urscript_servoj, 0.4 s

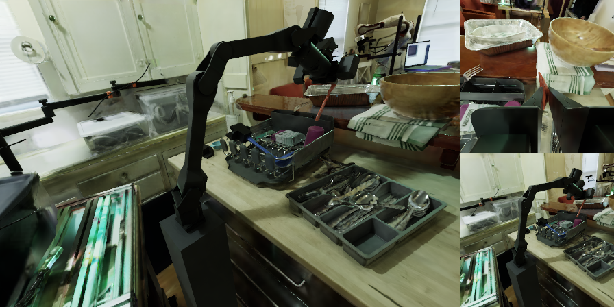R joints -15 106 109 -36 -8 -13, 524 -115 325, 84 -8 -54, -2 -99 12, 5. Camera -168 -459 442, 53 73 -43, 77 -63 -11
servoj([-0.2621, 1.8569, 1.9108, -0.6278, -0.1426, -0.2297])
rq_move(241)

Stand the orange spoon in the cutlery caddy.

servoj([-0.2012, 1.9642, 1.8894, -0.2920, -0.1316, -0.1388])
rq_move(255)
